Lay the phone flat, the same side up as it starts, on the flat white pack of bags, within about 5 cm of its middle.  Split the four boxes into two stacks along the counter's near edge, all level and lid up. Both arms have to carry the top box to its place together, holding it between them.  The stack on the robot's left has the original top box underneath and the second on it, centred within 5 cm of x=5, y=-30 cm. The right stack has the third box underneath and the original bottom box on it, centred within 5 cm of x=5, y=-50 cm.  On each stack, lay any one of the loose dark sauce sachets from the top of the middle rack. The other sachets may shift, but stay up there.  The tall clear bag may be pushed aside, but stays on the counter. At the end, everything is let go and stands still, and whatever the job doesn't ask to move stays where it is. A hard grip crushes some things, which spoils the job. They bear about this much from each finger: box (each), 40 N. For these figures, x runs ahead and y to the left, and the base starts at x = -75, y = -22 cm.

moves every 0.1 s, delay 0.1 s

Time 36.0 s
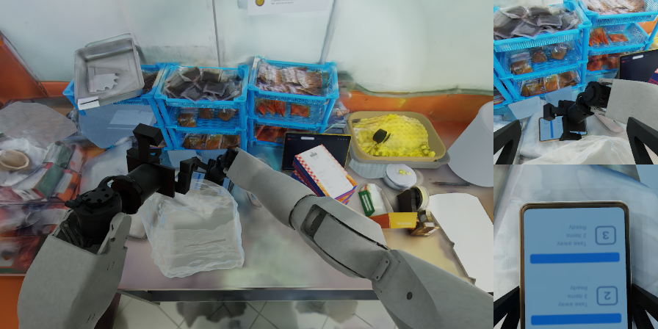C555 R460709371444582512519499598089e546623281 L461615334531543585594500466089e414645198 E500555

R501502498 Le488492500
R504493498
R509484498 L499498501
R516474498 Le482489500
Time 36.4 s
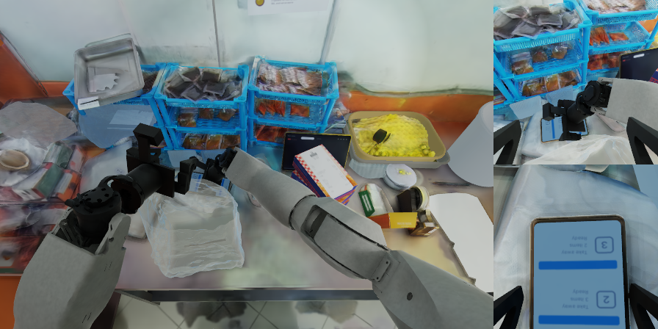C555 R458706370443582512519499598089e548624281 L461615334531543585594501465089e411643199 E500555

R524471498 Le474484501
R531462496
R534454494 L496498501
R536452491499499499500 Le478485501
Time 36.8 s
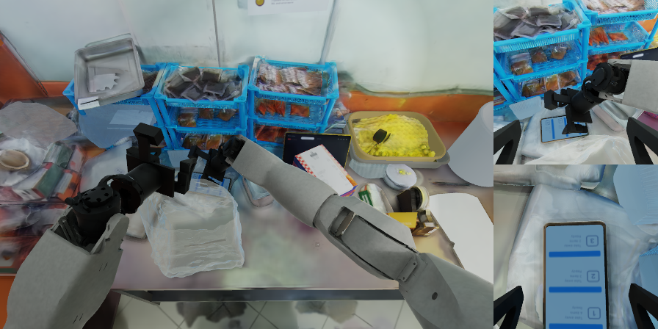C555 R464690370443581513519498598090e563626281 L461615334531543585594501465089e405640200 E500555

R539453493 Le470479502
R546458494500497499500
R552462494500495499500 L495498501
R560469496501493498500 Le476481502
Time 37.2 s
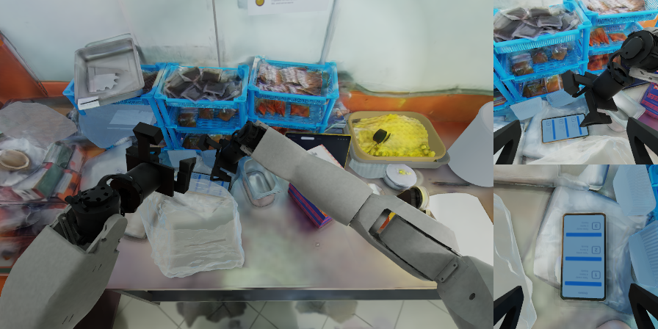C555 R476672364442581508514500599090e582625281 L461614334531543585594501465089e399636200 E500555

R566475498501491498500 L503500499e469476504
R567481497501489498500 L510502500497502500490
R568485496500489498500 L517500505496501499490
R568486495500489498500 L541502507491503493472e512509536
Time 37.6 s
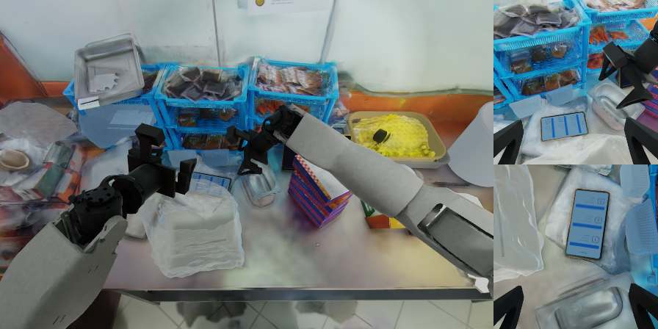C555 R498661362442581500500499600090e602618281 L463616334531545583594500465082e395633203 E500555

R567486495500489498500 L552502509489503491478e522514546
R568485496501489498500 L559502512487504491464
R567485496501489498500 L564502514485504491478e523507563
R567485495500489498500 L570507513484504489470e522503564
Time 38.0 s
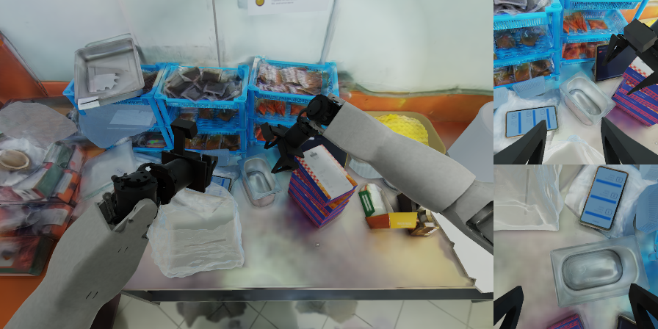C555 R521654358443581490482499598090e618610279 L481619336539554575591486462039e403639217 E500555

R566484495500489499500 L572511514483505490483e527502562
R566485496500489499500 L571519515483504491482e534504556
R567486499500490499500 L573524515483504491492e539505550
R568491504500492498500 L571529512485504491489e536504540
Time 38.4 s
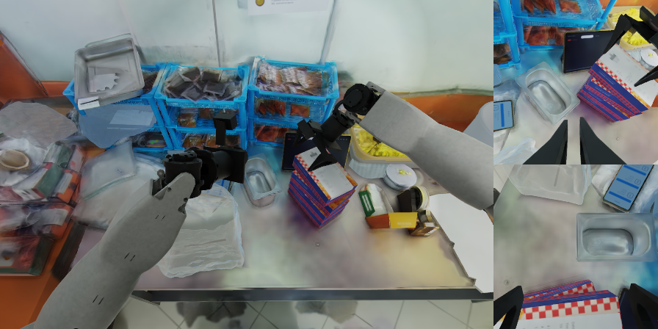C555 R544648355445581480464499593090e631603275 L504626339549562561587470461007e414642233 E500555

R568496509500494498500 L556530512487502493500
R567504516500497498500 L545533511489501494500
R564508521 L545539508488501495500e515495523
R553515521 L544543506489501496500e508492524
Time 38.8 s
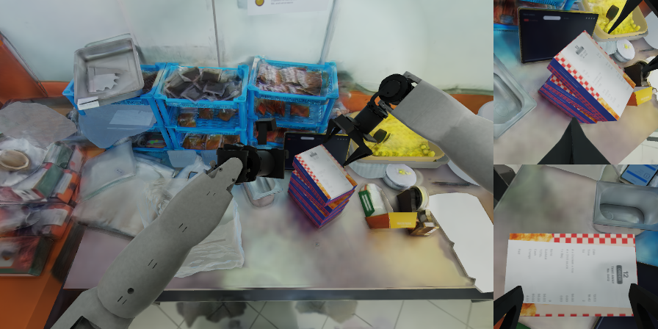C555 R568646359448582476455499589090e637598273 L528638343558566548581455462000e428644244 E500555

R543519518e499489507 L539539507490501497500
R528527512e497493507 L518538513494496501500
R518530508 L514543506495496503500e501492514
R507531505 L508545498496496505500e492491512
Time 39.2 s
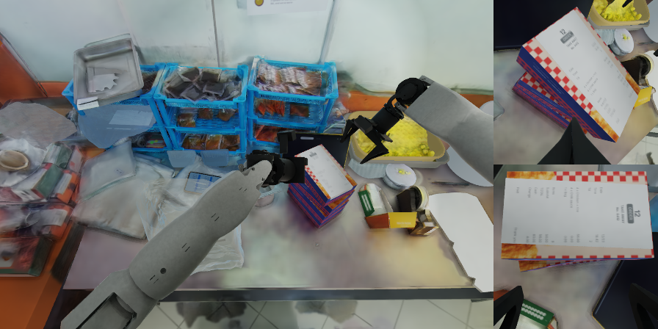C555 R582654365448582476456499590090e637596275 L543653346561568541579450466000e434644250 E500555

R499539498 L498544501497495508500
R495535493 L489531512499492509500
R494529491 L498524506498494507500
R497515494e499498501 L502514500497497503500e500495508
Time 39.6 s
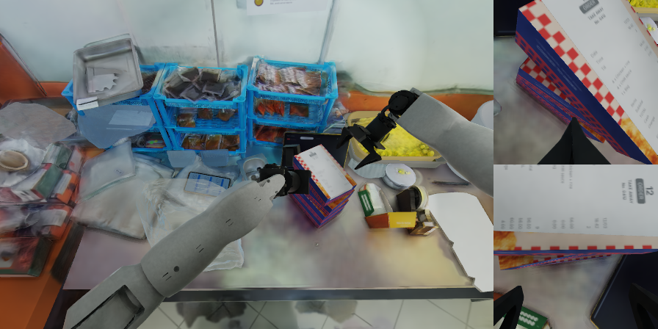C555 R581665366448582477457498590090e634599276 L545667347552574543585457470000e435643253 E500555

R501507497e501494502 L500506498498498501500e495494507
R505498501 L492502502499497501500
R506495504 L488503504499497501500
R506498501 L489505500498497502500
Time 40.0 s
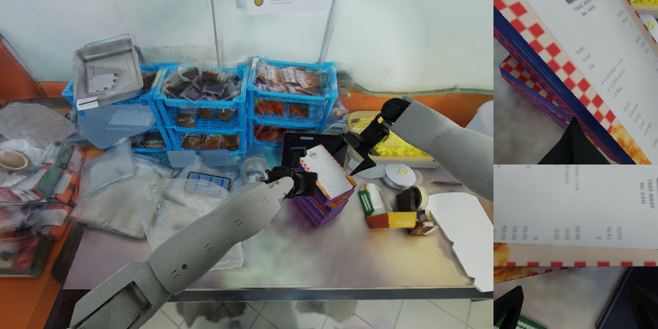C555 R579668364449582475456499590090e633599276 L549668346553574542585457470000e437643254 E500555

R506501499 L491505499498498502500
R505501499 L493503500
R504500499 L497501500
hold
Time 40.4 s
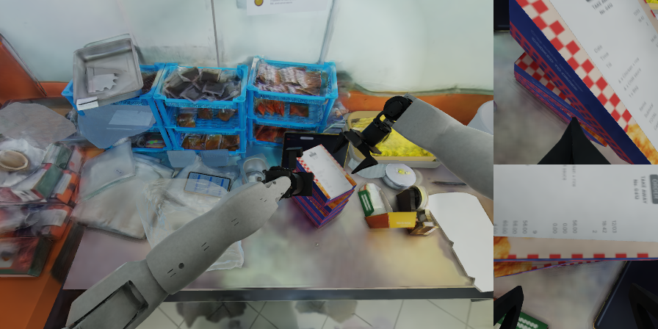C555 R580668365449582476456499590090e633599276 L546670347550575543586458472000e436643254 E500555

hold
hold
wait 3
R487499494 L509499504
R474499487499499501500 L518498509499499499500
